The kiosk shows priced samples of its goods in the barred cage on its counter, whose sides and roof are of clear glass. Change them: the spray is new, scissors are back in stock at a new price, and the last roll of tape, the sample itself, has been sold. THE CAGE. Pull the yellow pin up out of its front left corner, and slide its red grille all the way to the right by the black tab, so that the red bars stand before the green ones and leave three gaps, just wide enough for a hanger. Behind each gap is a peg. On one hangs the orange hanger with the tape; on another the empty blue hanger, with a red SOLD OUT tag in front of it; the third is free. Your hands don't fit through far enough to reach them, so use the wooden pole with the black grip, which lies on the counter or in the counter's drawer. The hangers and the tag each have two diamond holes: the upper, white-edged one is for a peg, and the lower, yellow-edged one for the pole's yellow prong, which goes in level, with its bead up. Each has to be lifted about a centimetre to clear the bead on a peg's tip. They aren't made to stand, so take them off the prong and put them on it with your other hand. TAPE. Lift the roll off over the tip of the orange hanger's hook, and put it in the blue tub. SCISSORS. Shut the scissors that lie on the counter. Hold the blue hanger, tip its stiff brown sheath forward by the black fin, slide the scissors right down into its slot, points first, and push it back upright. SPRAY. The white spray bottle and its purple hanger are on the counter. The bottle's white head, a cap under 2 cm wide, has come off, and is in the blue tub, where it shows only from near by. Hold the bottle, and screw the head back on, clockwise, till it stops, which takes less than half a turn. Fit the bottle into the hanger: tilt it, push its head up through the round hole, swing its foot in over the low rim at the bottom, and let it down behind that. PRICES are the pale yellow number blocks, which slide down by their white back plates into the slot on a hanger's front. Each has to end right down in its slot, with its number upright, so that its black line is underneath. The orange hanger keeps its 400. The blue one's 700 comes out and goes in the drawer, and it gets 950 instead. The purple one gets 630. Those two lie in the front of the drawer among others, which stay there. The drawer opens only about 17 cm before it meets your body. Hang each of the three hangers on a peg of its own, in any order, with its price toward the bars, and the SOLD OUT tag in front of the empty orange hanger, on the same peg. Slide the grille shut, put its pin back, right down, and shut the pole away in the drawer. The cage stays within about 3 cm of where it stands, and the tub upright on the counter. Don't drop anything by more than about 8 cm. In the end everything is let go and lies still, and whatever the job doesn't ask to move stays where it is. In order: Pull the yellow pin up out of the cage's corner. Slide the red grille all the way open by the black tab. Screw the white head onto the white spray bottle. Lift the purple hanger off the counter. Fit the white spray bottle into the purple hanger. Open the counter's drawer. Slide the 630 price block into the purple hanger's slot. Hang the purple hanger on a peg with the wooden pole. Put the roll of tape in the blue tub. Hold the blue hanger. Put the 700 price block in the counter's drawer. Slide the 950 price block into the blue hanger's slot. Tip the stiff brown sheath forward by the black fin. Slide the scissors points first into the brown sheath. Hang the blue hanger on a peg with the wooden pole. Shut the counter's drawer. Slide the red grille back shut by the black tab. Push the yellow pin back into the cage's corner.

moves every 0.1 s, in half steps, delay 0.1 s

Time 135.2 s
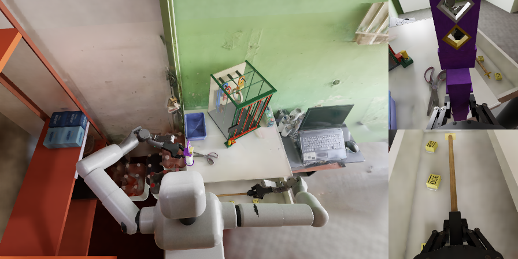C559 R580828333416554495494500600018e619733288 L485775375588542477474500403030e386710330

hold
hold
hold
R494496502499500503490e499504498
R477494501499502509490e500510494
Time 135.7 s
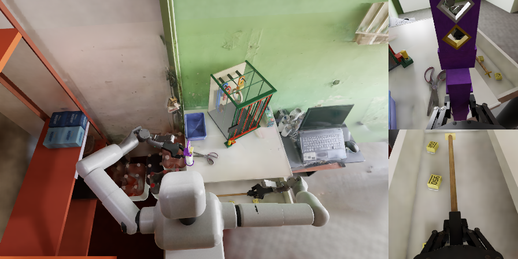C559 R580828332416554494493501600018e619733288 L485775375588542477474500403030e386710330

R454488503501504515490e498516488
R435480501501506521490e497520480
R425472498499510528490e497524472
R423462497498514530490e495526461
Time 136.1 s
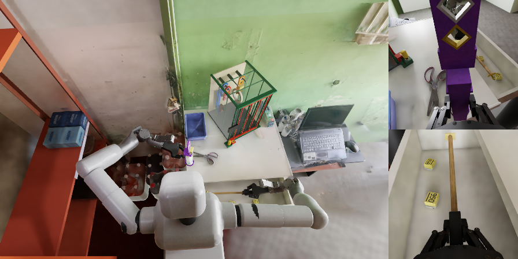C559 R568823333409541499498499600018e619736284 L485775375588542477474500403030e386710330

R427450497498516530490e495524453
R437440496498518532490e492518446
R450434496498520532490e491512442
R465428497497520528490e489504436
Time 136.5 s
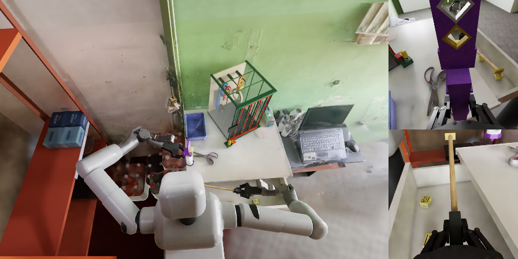C559 R555811334402519511512501599018e617739274 L485775375588542477474500403030e386710330

R482424496498520524490e486494435
R494424496500520519490e486484435
R504430492499518515490e486478439
R510434492500516513490e486474446
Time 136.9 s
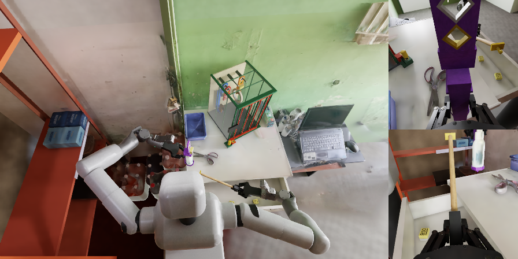C559 R553798334403506523523504597018e615738264 L485775375588542477474500403030e386710330

R513442494499514509490e486472454
R513454494499510504490e487474462
R510466492499506503490e491478473
R505478496e494486483
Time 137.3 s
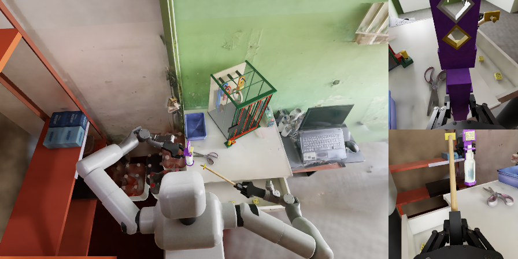C559 R555786333405500532532506595018e612733255 L485775375588542477474500403030e386710330

R501492497e497494492
hold
hold
hold
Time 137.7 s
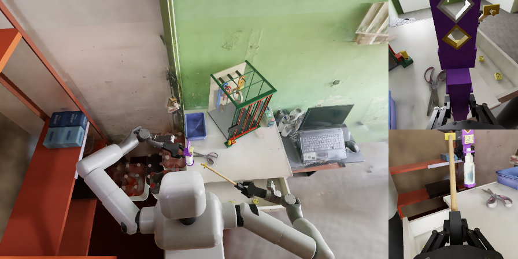C559 R555785332405500532532507594018e612732254 L485775375588542477474500403030e386710330

hold
R499494515501500497490e502502506
R491478556502496493490e511506526
R482456595502490487490e521510550
R472440615506488481490e524510564
R470438605507490478490e521506561
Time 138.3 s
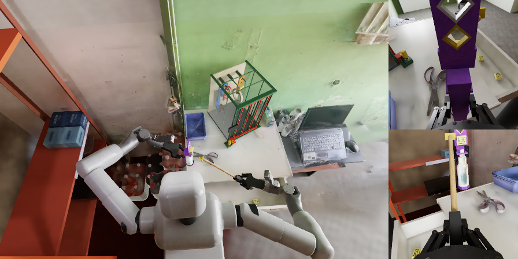C559 R553780345405507529529506595018e614733259 L485775375588542477474500403030e386710330

R478452571508494485490e512502542
R489476531506498494490e506500517
R498494507
hold
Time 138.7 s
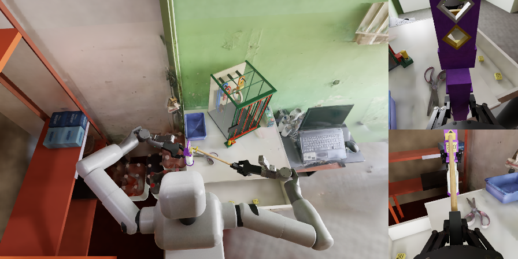C559 R549773357404514526526500596018e617733267 L485775375588542477474500403030e386710330

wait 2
R494500502
R489502504
R487502504
R485502505
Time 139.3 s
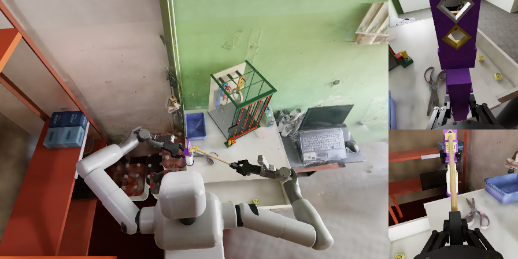C559 R548773358405514526527500596018e617734267 L485775375588542477474500403030e386710330

R485500505e499512503
R484502503501500502490e498514501
R487498504
R487498504
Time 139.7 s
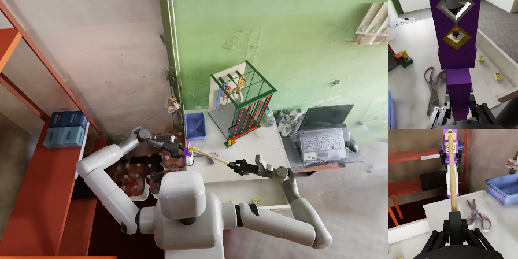C559 R545773359405513527527500596018e617735268 L485775375588542477474500403030e386710330

R489498504
R488500502
R490502501
R490500501
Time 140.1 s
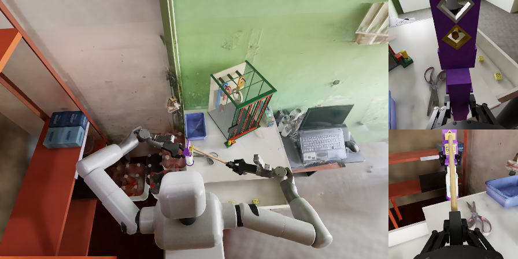C559 R543773359405513527527500596018e617735269 L485775375588542477474500403030e386710330

R492500503
R492500503
R491500503
R491500503
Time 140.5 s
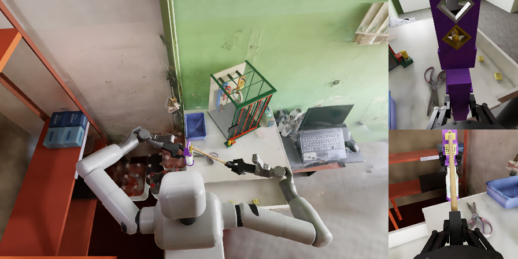C559 R542773360405513527527500596018e617734270 L485775375588542477474500403030e386710330

R490500501
R494496500
R498490501
R501488502
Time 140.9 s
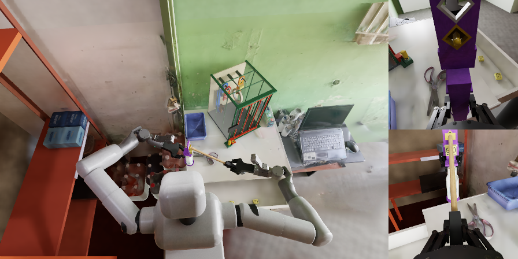C559 R540773360405513527527500596018e617734270 L485775375588542477474500403030e386710330

R500488500
R498492501
R500496500
hold
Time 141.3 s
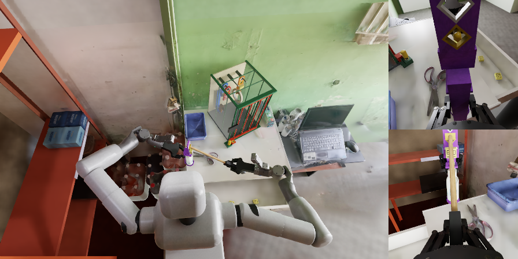C559 R540771360405514526527500596018e617735269 L485775375588542477474500403030e386710330

hold
R500496500 L500500500500500500523
R500494500 L500500500500500500523
R498494501 L500500500500500500520
R498494501 L500500500500500500505
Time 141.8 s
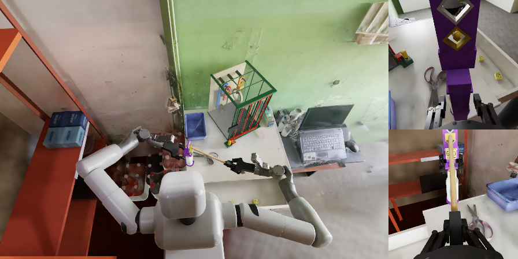C559 R540771360405514526527500596018e617735269 L485775375588542477474500403051e386711330

R501496502 Le493516498
Le493516498
L496494501
L491494503
